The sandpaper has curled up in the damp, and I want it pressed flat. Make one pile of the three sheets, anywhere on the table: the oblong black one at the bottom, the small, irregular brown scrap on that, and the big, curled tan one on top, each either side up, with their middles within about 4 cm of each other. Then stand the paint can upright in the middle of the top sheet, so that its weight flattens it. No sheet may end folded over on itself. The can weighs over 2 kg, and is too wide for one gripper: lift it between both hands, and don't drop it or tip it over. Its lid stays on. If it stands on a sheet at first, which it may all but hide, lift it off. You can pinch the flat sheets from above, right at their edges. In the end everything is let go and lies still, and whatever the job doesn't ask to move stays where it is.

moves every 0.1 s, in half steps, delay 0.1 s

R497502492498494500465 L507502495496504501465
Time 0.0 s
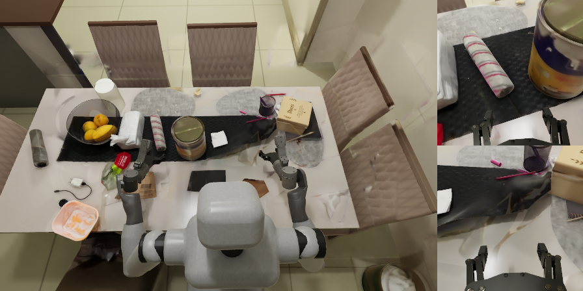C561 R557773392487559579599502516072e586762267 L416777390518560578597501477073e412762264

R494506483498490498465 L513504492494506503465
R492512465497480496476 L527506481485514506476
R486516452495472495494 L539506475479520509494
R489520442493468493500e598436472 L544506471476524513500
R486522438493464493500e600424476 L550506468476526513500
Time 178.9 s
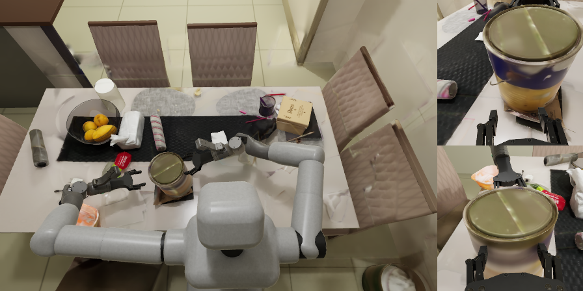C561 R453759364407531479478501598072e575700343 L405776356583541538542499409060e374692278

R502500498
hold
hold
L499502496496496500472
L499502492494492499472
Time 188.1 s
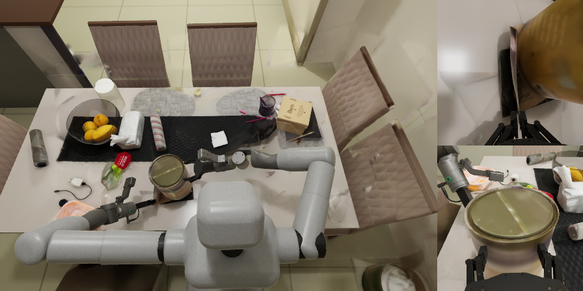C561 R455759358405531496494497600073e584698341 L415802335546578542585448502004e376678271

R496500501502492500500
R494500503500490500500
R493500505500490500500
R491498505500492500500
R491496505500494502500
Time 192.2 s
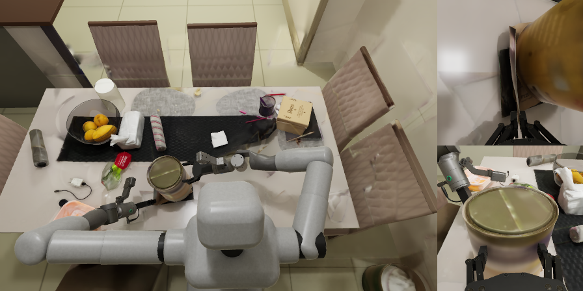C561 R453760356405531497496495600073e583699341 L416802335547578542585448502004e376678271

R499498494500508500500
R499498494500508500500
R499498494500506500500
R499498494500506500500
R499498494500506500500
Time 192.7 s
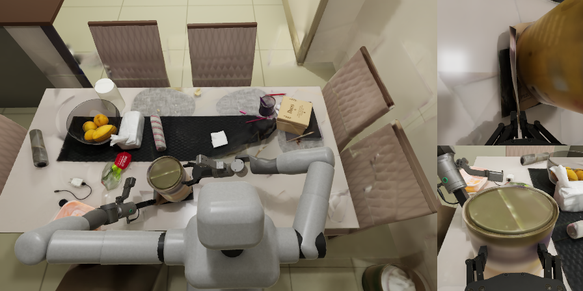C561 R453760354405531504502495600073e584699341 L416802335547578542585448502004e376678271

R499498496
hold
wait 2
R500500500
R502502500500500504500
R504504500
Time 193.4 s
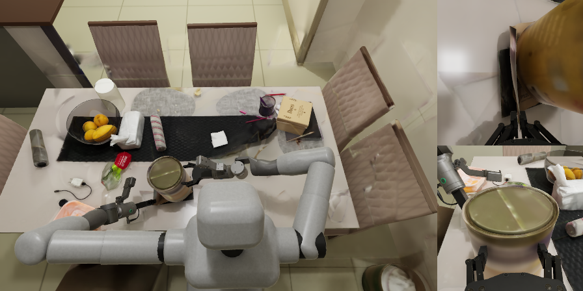C561 R453760354405531506504495600073e584699340 L416802335547578542585448502004e376678271

R506504503500500504500
R508506503500500504500
R508506503499500506500
R510508503
R509510505500500504500
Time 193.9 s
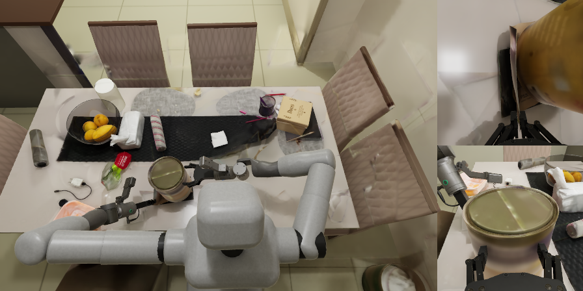C561 R455761353404526505504496600073e586702340 L416802335547578542585448502004e376678271

R511508507499502506500
R511510507
R511510509500502504500
R511508511499502506500
R511510511
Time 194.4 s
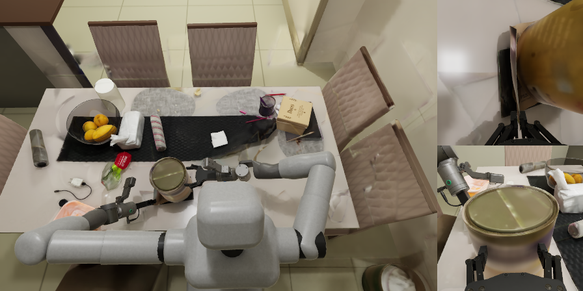C561 R457763353402522504503497600073e587704339 L416802336547578542585448502004e376678271

R510510513500502502500
R510508513500502502500
R510508513500504504500
R510508513
R512508514
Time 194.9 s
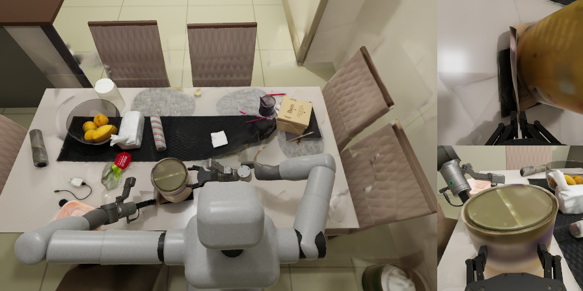C561 R458764352402518503503499600073e588707338 L416802336547578542585448502004e376678271

R514508514
R516508514
R517514512
R517518510
R511528511500498498500
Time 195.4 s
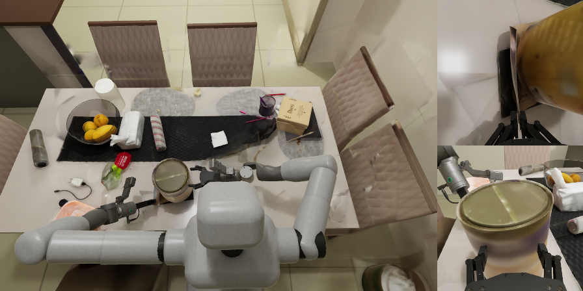C561 R461767353402518504504499600073e589708338 L416802336547578543585448502004e376678271

R506532515500496498500
R502546516500494498500
R502556516500492498500
R502564518500490496500
R502566520499490496500
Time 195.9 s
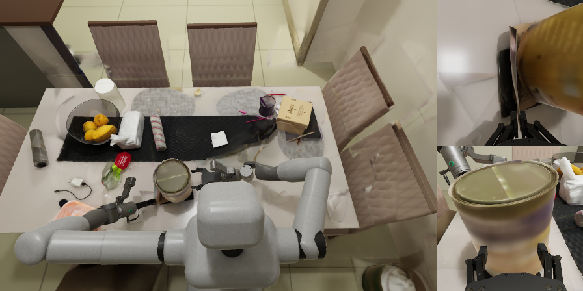C561 R462777355402519497496499600073e585713338 L416802336547578543585448502004e376678271

R500562520499492496500
R498554518500494498500
R498538516500496498500
R498530516500498498500
R498524516500498500500
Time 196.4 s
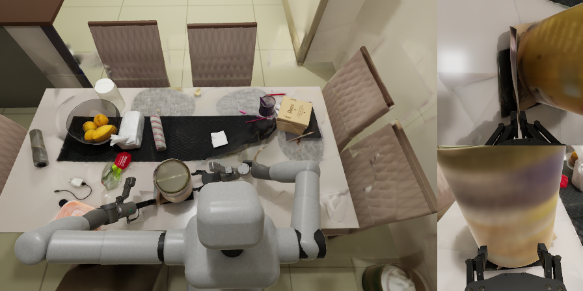C561 R461790356403522488488500599073e577721338 L416802336547578543585448502004e376678271

R496522514500498500500
R496518514
R498512514500500500500
R499512512500498500500
R498512514
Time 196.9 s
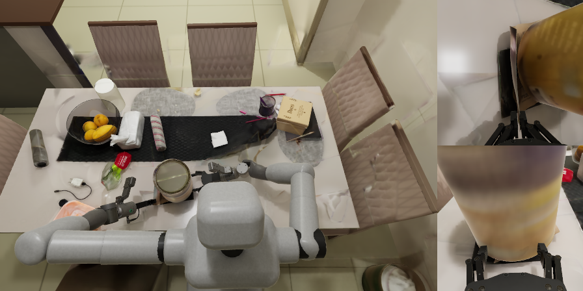C561 R461795357404522485485501599073e573725338 L416802336547578543585448502004e376678271

R499506512
R499504512
R499504512500500500500
R499502510
R499498512
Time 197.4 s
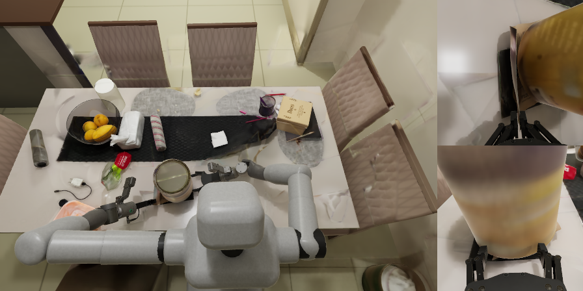C561 R460798357404522483483501599073e570727337 L416802336547578543585448502004e376678271

R501498510
R501498510
R501498510
R501496510
R499498508
R499498506
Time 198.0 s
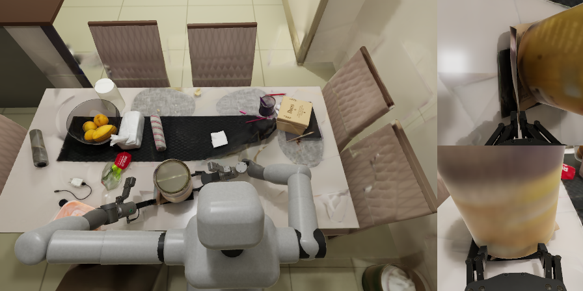C561 R460798358404522484483501599073e570727337 L416802336547578543585448502004e376678271

hold
hold
hold
R501500494500506500500
R501500490500512500500
R505504478500516498500
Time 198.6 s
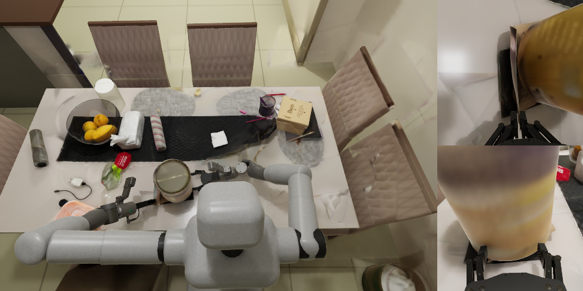C561 R460797359403522488487500599073e571727337 L416802336547578543585448502004e376678271

R503504472500522498500
R502502468498522500500
R500502468498520502500
R499502476500514500500
R497504477498510500500
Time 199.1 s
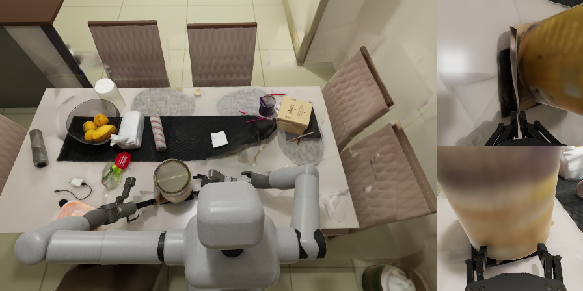C561 R460797354403522506507500600073e578726336 L416802336547578543585448502004e376678271

R496504487
R495504493
R492502497
R492502497
R492502499
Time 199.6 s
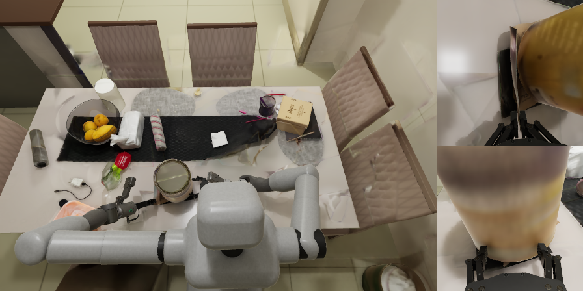C561 R459797353403522509510500600073e578726336 L416802336547578543585448502004e376678271

R488500501
R488498501
R486496500
R486494500
R484492502
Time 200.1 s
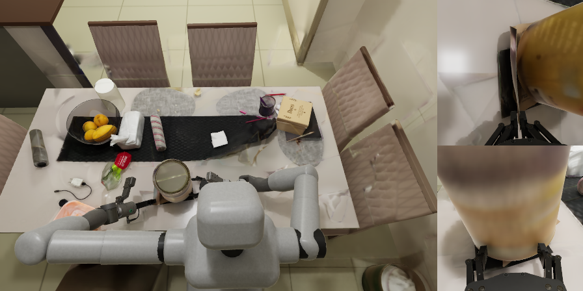C561 R458798353403523509510500600073e577727336 L416802336547578543585448502004e376678271

R484492502
R482492502
R482490500
R482490500
R486490500
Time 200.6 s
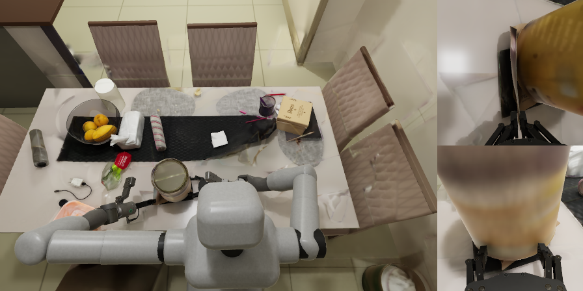C561 R457798353403523509510500600073e576727336 L415802336546578543585448502004e376678271

R488490499
R488490499
R488490499
R488490499
R488490499
R488490499
R488490499
R488490499
R488490499
R490490499
R488490499
R488490499
R492490499 L502500500500500500523
R494490497 L502500500500500500523
R500492496 L498500500500500500518
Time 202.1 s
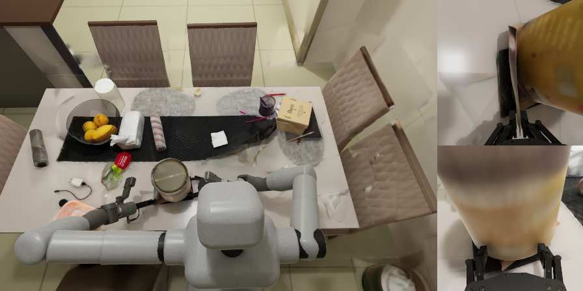C561 R457798354403524509510500600073e576727336 L416802336547577542585447502015e376678271

R509492495 L492500501
R523490495 L492498501
R535492496 L492496499
R555486497 L487484492
R567480494 L480474485
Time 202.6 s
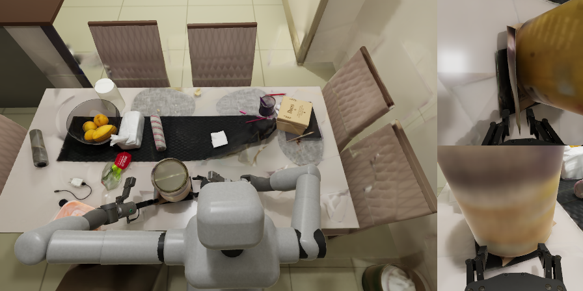C561 R463795353403522510510501599073e582724335 L416801335547577542585447502025e377676271

R547486498 L483480490
R551474498500500498500 L473470491
R567458496500498496500e571460477 L463452487
R584446506501500494500e587446466 L440440495
R579436510500500496500 L431438502e522458472
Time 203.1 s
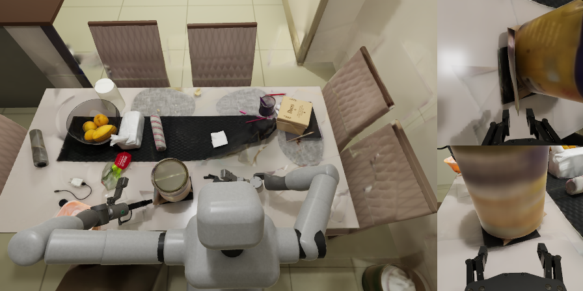C561 R479787352403524509510501600073e596715331 L409791332548577542584446501025e381667269

R573436509500500496500 L425440507e518470470
R572444507 L428440511
R552462502500500496500 L444456509
R534476504 L459470507
R514490500e519500480 L479486504e500504484
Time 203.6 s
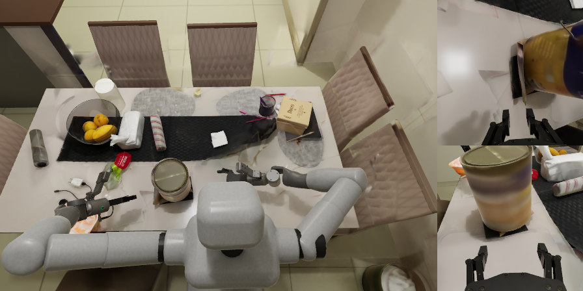C561 R493774354404527509509500600073e609705324 L395779333547577542585447502025e384660265

R506500499e512508485 L490494503e498506484
hold
hold
hold
hold
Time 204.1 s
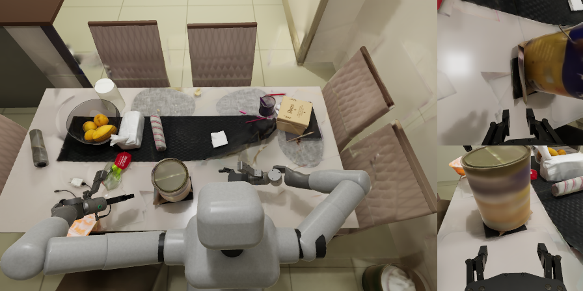C561 R493774354404527509509500600073e611705322 L394778334547577543585447502025e384660263

hold
hold
hold
hold
hold
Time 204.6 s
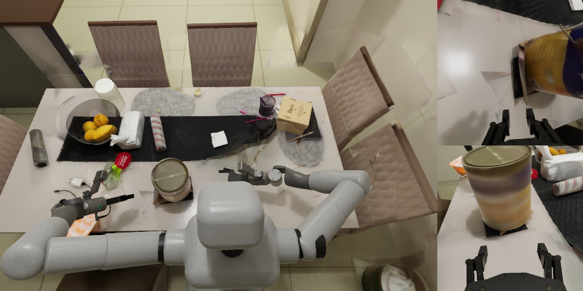C561 R493774354404527509509500600073e611705322 L394778334547577543585447502025e384660263

hold
hold
hold
hold
hold
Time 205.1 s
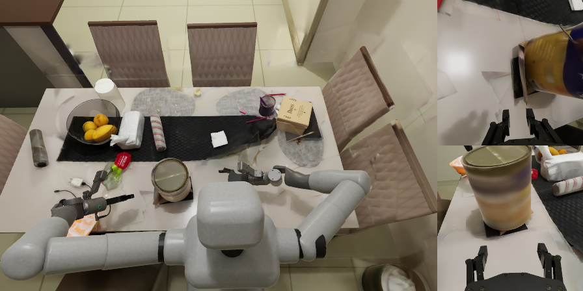C561 R493775354404527509509500600073e611705322 L393778334547577543585447502025e384660263

done
